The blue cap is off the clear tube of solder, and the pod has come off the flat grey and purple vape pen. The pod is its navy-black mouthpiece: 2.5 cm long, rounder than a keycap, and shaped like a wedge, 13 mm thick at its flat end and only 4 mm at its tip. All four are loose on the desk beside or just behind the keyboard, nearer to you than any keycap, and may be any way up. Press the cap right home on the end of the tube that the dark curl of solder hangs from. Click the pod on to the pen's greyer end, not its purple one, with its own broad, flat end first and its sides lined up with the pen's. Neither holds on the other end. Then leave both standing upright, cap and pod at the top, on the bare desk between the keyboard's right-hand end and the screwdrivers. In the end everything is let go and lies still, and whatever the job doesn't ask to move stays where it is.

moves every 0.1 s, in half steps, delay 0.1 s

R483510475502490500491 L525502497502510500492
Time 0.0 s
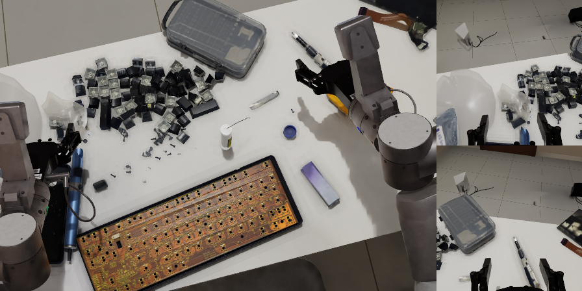C575 R540737357469558576593500538070e586729236 L432741328495561579600498508070e429725200

R468520451502480502491 L547504496502520500492
R462530436500476502494 L558506492500522500495
R481520461500486500500 L535504495502514500500
R479520459500484500490 L537504495502514500492e462478495
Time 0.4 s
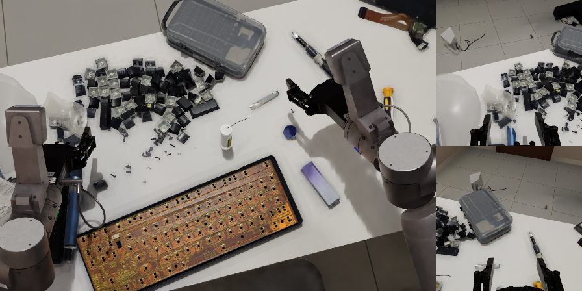C575 R535740349460556572587500549062e591727231 L440742327505560580600497496063e425723198

R467520449504478503490 L547506492502520502492e454474498
R462530436502476502494 L555504494502524502495
R478524457498486500500 L535502497502514500500
R477522459500486500491 L535500497502514500492
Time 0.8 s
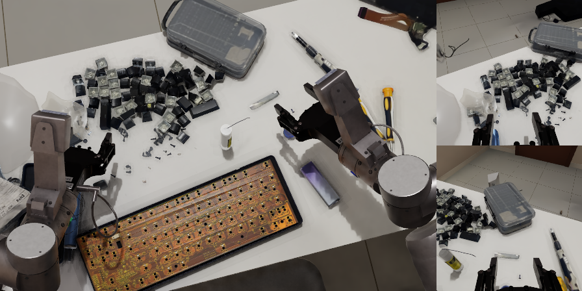C575 R528745339449554567580500561052e598724224 L450743326515559579598498483055e418719198

R467520449502480502491 L551502495502520500493
R464530437500476502494 L559504494502524502500
R461530444502476502493 L563504495502526502492e469482518
R462530452500480500494 L561504494504524501492e471482518
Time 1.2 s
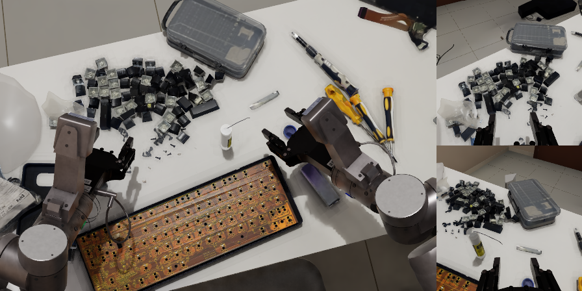C575 R521748329438551559569500572042e602721221 L462743325528558577594498467046e415717199

R465526461500482500500 L551504495504520501495
R479514477500490500500 L529506496500512502500
R486512488500494500500 L522502499500510500492
R483510490500494500500 L527502498502512500492
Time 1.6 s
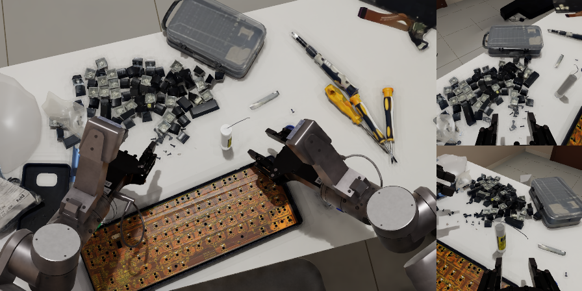C575 R515752324433551554563500578038e604719221 L470744324536557574590499457039e412715202

R483510492500494500500 L525504497502510500495
R485506494502494500500 L521504497500508500500
R487504494 L516502498500508502500
R489504494500496500500 L514500500502506502500
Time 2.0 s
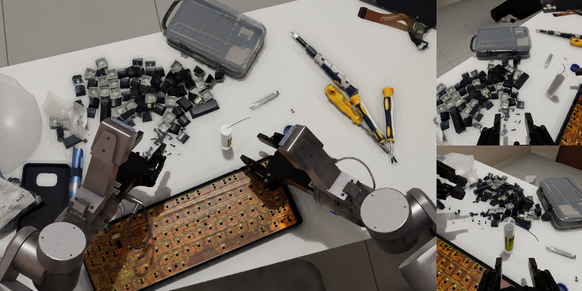C575 R512753322431550552560500580038e604720222 L474744323541556572587499451034e411714204

R488504496500496500500 L514502500500506500500
R488504496502496500500 L516502498500506500500
R488502496502496500500 L514500500502506500500
R494502497 L508500499
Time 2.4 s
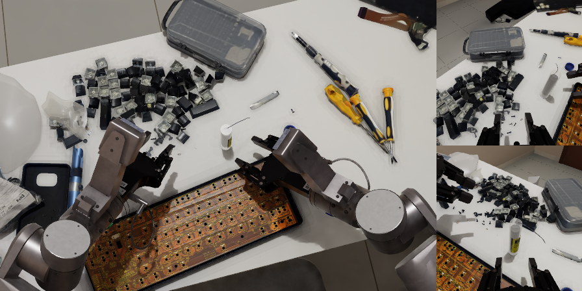C575 R510754321429550550558500581038e604720222 L477744323544556570585500447034e410714205

hold
hold
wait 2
R486510514
R475516523
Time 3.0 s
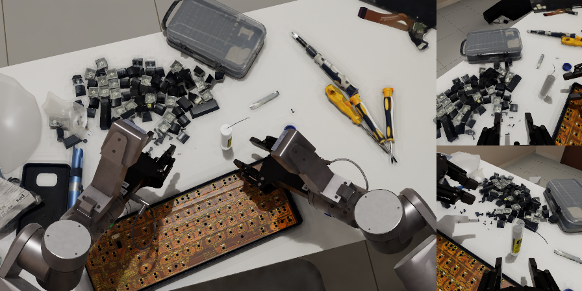C575 R509755322429550550558500582038e603721224 L477744323544556570585500447034e410714205

R477510521
R481508518
R484510516
R484510514
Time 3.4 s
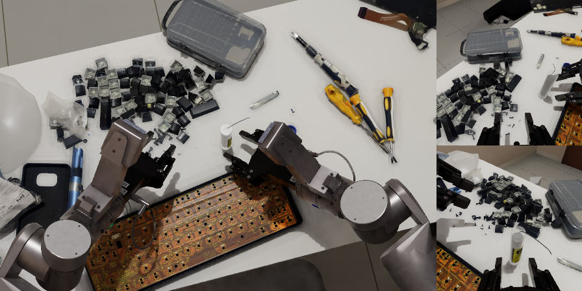C575 R505758326429550550557500582038e600723227 L477744323544556570585500447034e410714205

R486508512
R491504509
R491504509
R489506509
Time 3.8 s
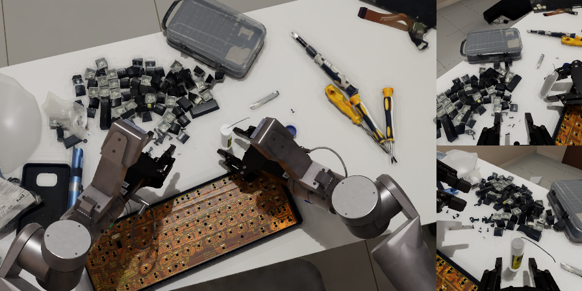C575 R503759327429550550557500582038e598725230 L477744323544556570585500447034e410714205

R489506509
R489504509
R493502505500500502462
R498498502500500502462
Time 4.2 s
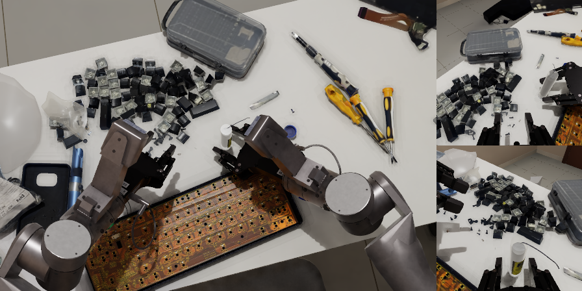C575 R501760329429550550557500582025e597726231 L477744323544556570585500447034e410714205

R500498500500500500476
R500500500500500500482
R500500500500500500483
R500498502500500500482
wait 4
R512472502495498503490 L523502505500502500500
R523446505491496505490 L547504511500504500500
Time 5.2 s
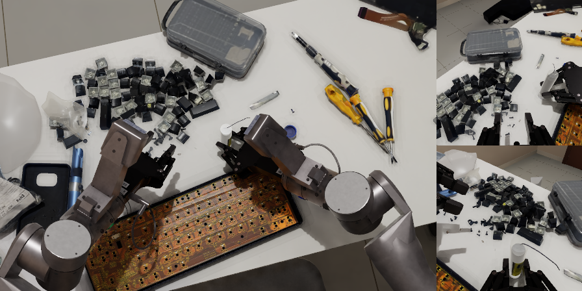C575 R501759328428550548556503583018e597725232 L478745323544556570584501446034e411715206

R523452511 L541500508
R538476515493496507490 L533500507500504500500
R557490512484490512490 L535502509500504500500
R577494525484492510490 L541502508498506498500
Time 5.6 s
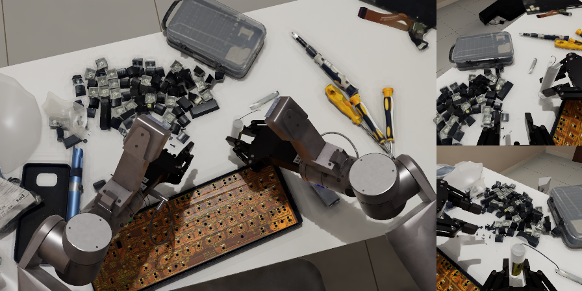C575 R509752329422549540551513585018e602723234 L487745325546556569583500444034e415718211

R577494525484492510490 L545504508
R577496525483492510490 L547504511500504500500
R577498525482492512490 L551504509500506500500
R548498519491496507490 L529502506
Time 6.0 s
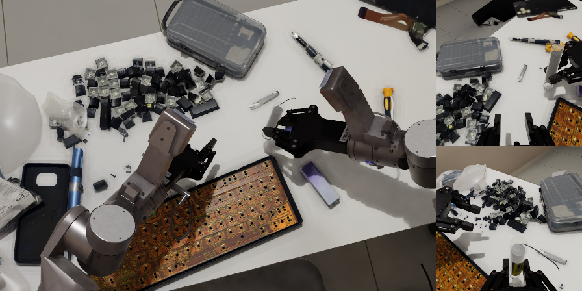C575 R523750333415546527543529586018e609720240 L496746327549556567581500441034e419721216

R548500519491496505490 L535504507500504500500
R557494514484490510490 L549510511500504500500
R579498525483492510490 L563510511500506500500
R548498519491496507490 L537506507
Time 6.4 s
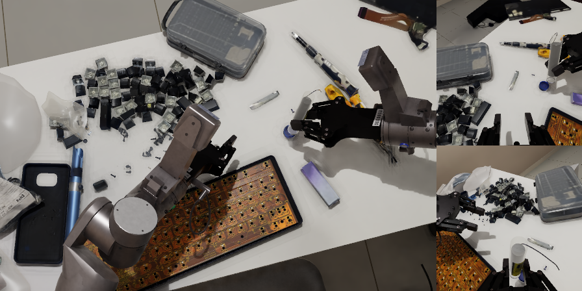C575 R534750335411542517535541584018e613717245 L505748329551556565579500438034e423723221

R548500519491496507490 L539508507500504500500
R557494514484492512490 L553514511500504500500
R575498525483492510490e537458556 L571516512500506498500
R546498516491496505490e535460539 L543508508
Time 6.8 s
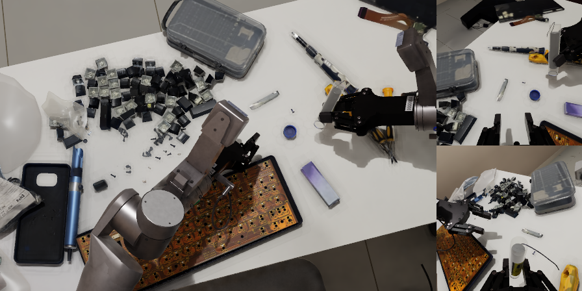C575 R544748338407535508526552582018e617713252 L515750331553556564577500436034e429725226

R521506509 L539510507498504500500
L545514510
L551512509500504500500
Re519478511 L541510508
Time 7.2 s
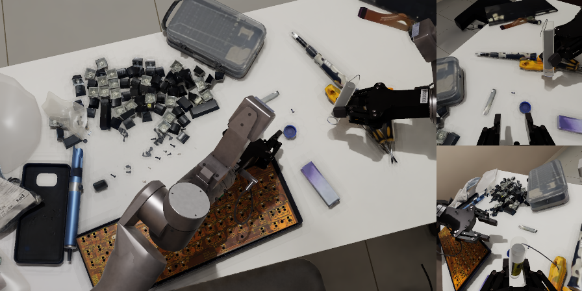C575 R547749339407536508527552581018e621709255 L523753332555556562575500434034e435726230

Re523474511 L523506505
R504504499 L518508504
L515512506
L516510504
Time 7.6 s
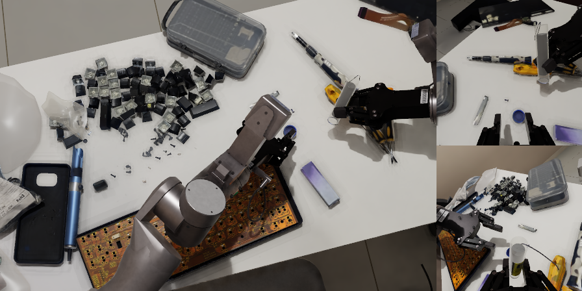C575 R547749339407537508527552581018e623706256 L527755333555556562575500434034e438727232

Re517478510 L514508504
Re518474513 L514508504500502500500
R504504499 L512508504
L512508504
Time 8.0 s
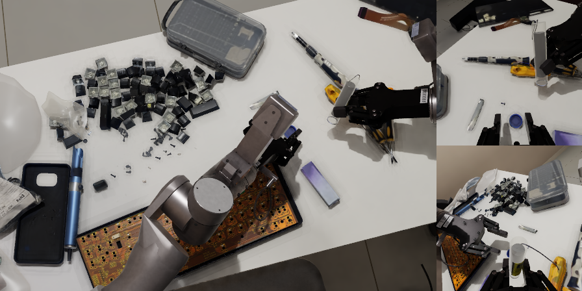C575 R547749339407537508527552581019e624704257 L530757334555556561574500433034e440727233

L512506502
L508502501
Re509486507
Re507488507
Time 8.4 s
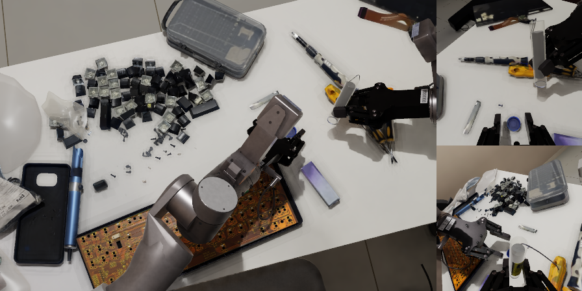C575 R547749339407536508527552581019e625703257 L531758334555556561574500433034e441727234

hold
hold
hold
hold
L500512500
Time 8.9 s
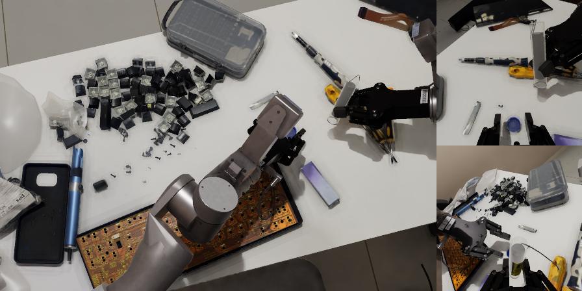C575 R547749339407537508527552581019e626702258 L531758334555556561574500433034e441727234

L500522498
L503526496
L503522496
L503514496
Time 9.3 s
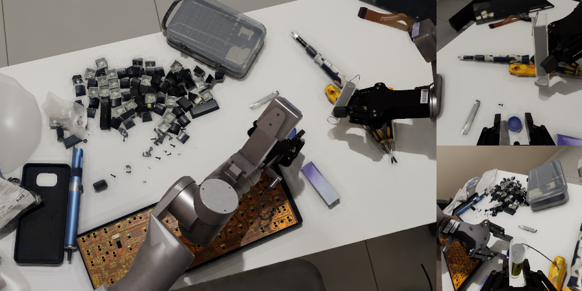C575 R547749339407537508527552581019e626702258 L531761335555556562574500433034e441727233

L503514496
L503516496
L501518496
L501516496
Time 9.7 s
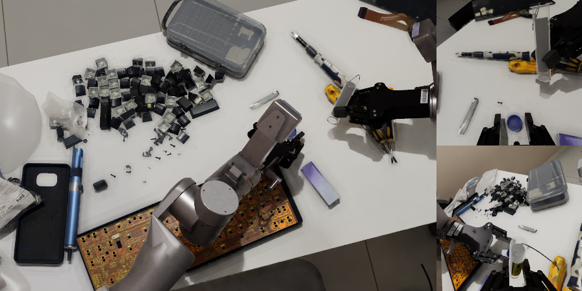C575 R547749339407537508527552581019e626702258 L531764335555556562574500433034e441727233

L501510496500500500466
L501506496500500500466
L500504498498500500480
L500502498498500500480
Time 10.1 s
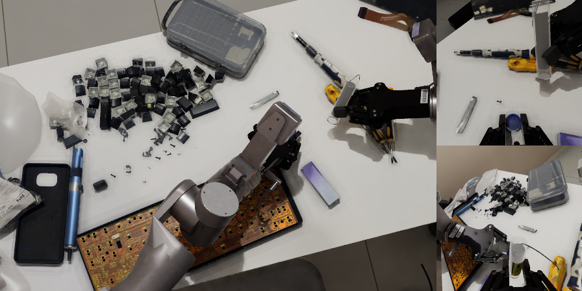C575 R547749339407537508527552581019e626702258 L532765334556556562574500433021e441727233

L500504498498500500480
L498504498
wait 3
L500472500505504497490
L502442502511506495490
L503440508511504495490
L510438516517510492490
Re507488509 L515430522524516489490
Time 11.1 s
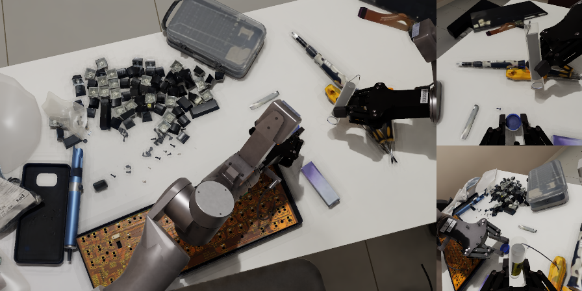C575 R547749339407537508527552581019e626702258 L533755335561549562571501429021e438726234

Re509484509 L509444521521512491490
L511444520521512491490
L517438523526516489490
L511446520521512493490
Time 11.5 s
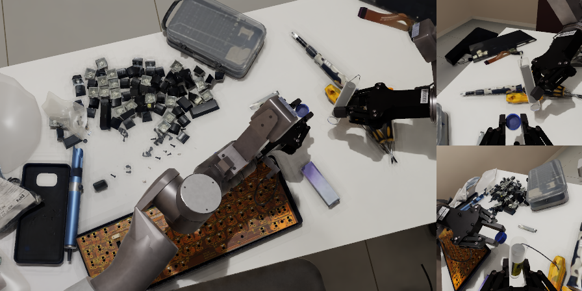C575 R547749339407537508527552581019e627700258 L536743339571533562563508423021e435724237

L509450519519512493490
L517436521526516489490
Re507486509 L511448522521512493490
R491496495497498504490e505490511 L511448520519512491490
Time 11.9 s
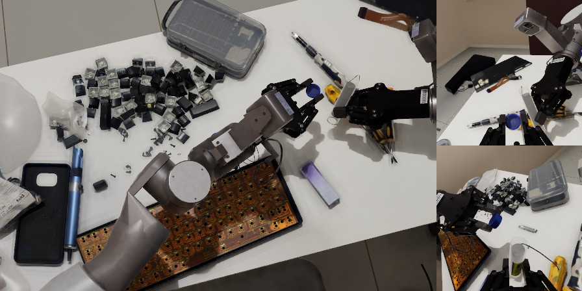C575 R547749339407536508527552581019e627700259 L538733342578521559557516419021e434722241

R482494487495494505490 L517434523526516487490
R481494489495496507490 L511446522521512491490
R477492491495496509490 L502474512547508523490
R472490486493496509490 L501490504582508552490
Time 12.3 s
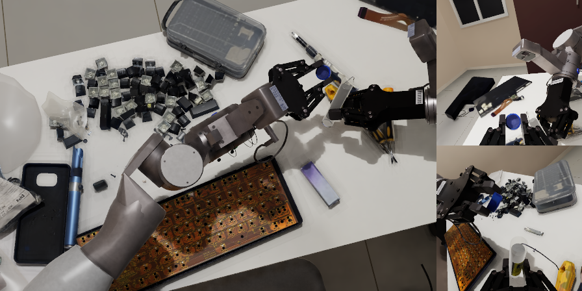C575 R544748337406533504522555580019e626700260 L540724346583509555549536420021e433719246

R468488483492496511490 L503496496593512559490
R468488481494494511490 L503498496592512561490
R468490481494494511490e496500512 L502500498591512561490
R470488484492494511490e498498512 L505496497591512559490
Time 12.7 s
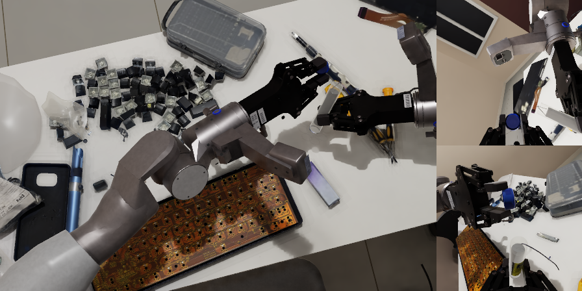C575 R537745333403525499515561578019e625702261 L540724346583509555513593466021e427712253

R472492484493494509490 L502496498591512559490
R470488486495496509490 L503498496591512561490
R468488483494496511490 L502498498592512561490
R470488484492494511490 L503496496587512558490
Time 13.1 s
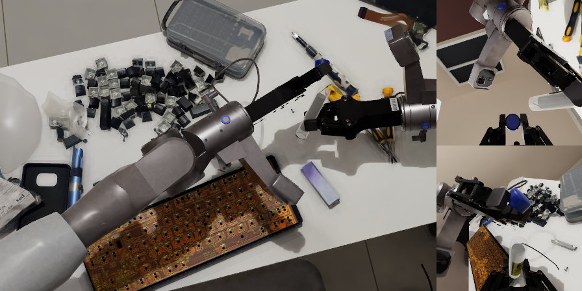C575 R533744331402520495509564576019e623703262 L540724346583509555474593525021e424705258

R481494489495496507490 L502498498550508533490
R490488499497498506490e502490512 L503496496554508534490
R494482503497498506490e506486515 L505500497572508546490
R497488506 L505498497552506535490
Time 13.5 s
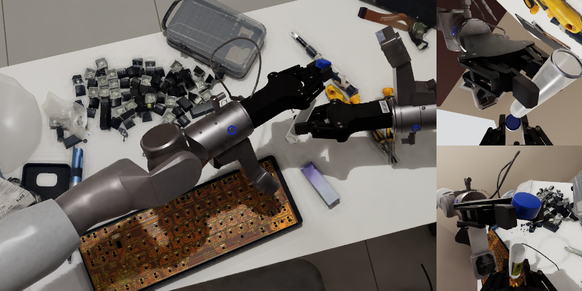C575 R529741329401514492503567574019e622704264 L540724346583508555449550570021e422698263

R501490506 L505498495520504515490
R503490506 L505498495504504503490
R505488509 L503498496
R505488509
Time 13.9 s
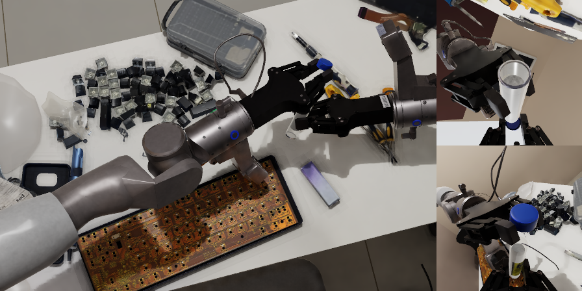C575 R529739331401514491503567574019e622703265 L540724346583508555447541574021e421695265

R505488509 L503498496
R503492506e507486511 L503500496
R502496502e507486509 L503500496
hold
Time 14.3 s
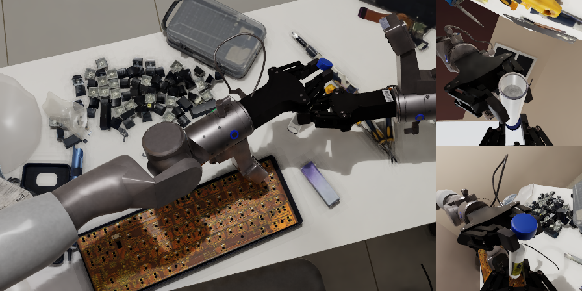C575 R530738332401514491503567574019e623702266 L540724346583509554447541574021e421695265

hold
hold
hold
R499496504498500502490
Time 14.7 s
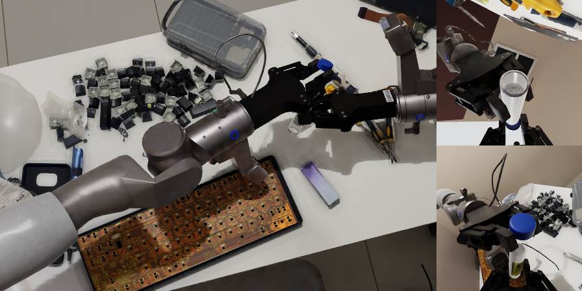C575 R530738332401514492503567574019e623701267 L540724346584509554447541575021e421695265

R499492506
R501490508
R503490506
R503492506
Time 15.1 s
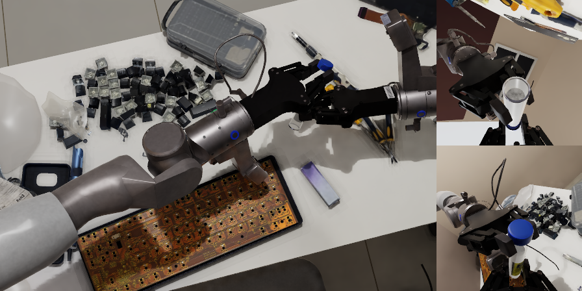C575 R530736333401513491503568574019e623700268 L540724346584509554447541575021e421695265

R503494506
R503494505e507486511
R503494505e507484511
R505496505
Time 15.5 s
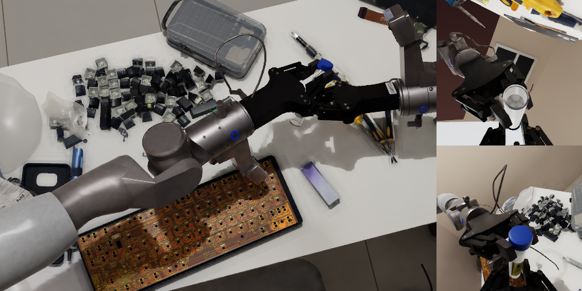C575 R531735334401513491502568573019e623699269 L540724345584509554447541575021e421695265

R503494506
R503494505
R503494505
R503494506
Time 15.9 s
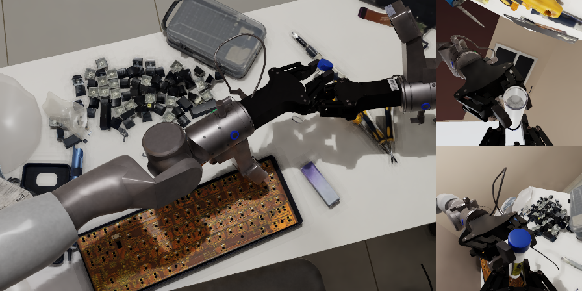C575 R531734335401513491503568574019e624698270 L540724346584509554447541575021e421695265

R503494506
R503494505
R503494505e505486509
R505494507e505484511
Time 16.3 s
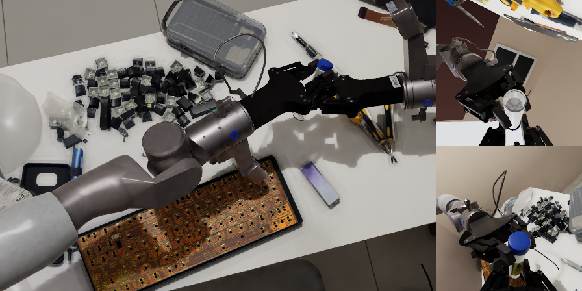C575 R532733336401513491502568573019e624698270 L540724346584509554448541575021e421695265

R507492509
R500500500
R500500500
hold
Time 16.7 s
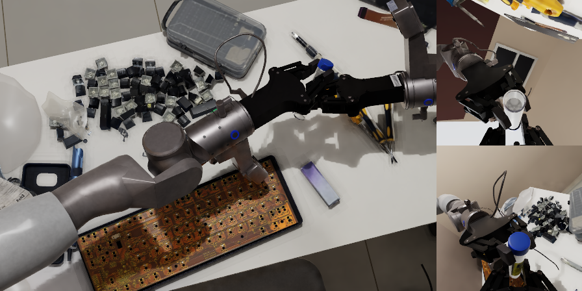C575 R532733336401513491502568573019e625696271 L540723346584508554448541575021e421695265

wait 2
R503496505
R505492509
R507490511
R506488513
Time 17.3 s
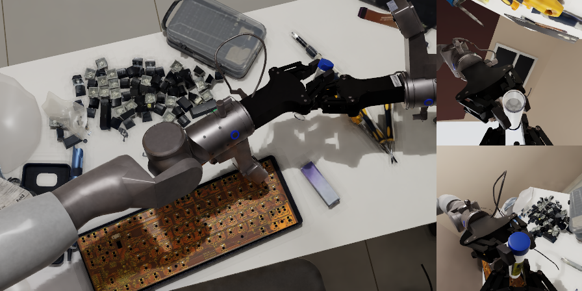C575 R532732336401513491502568573019e625696271 L541723345584508554448541575021e421695265

R508488515
R508488515
R507486519
R500500500500500500490 L498504500
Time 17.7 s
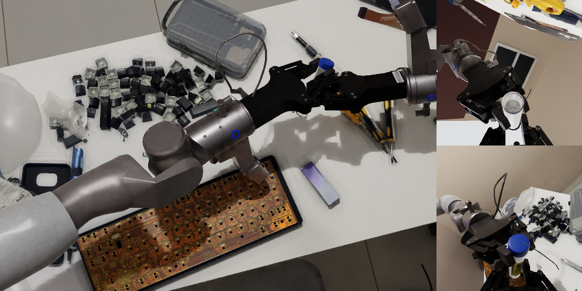C575 R533731337401513490502569573019e624696272 L541723346584508554448541575021e421695265

R500500500 L498506498
L500506498
L500504500
L500504500
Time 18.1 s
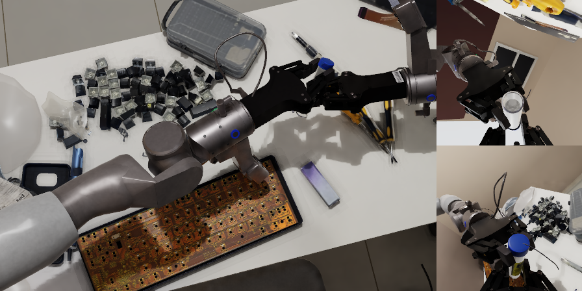C575 R533732337401513490502569573019e624696272 L541723346584508554448541575021e421695265

R498502498 L500504498
R497506495 L500504498
R495508491 L500504500
R495504493
R497502494
